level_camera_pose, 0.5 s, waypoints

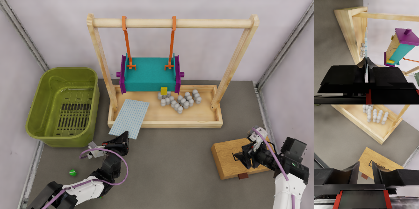R 336 848 284, -55 55 63, 76 1 65, 42. L -133 916 383, -3 26 97, -3 -97 26, 4. Camera 1050, 1 86 50, 100 -1 0
R584712321445555563576501565042 L467729346497526597497403526004

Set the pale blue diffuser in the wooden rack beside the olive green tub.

R575712317431535563567500574044 L466737356494527596500404527000
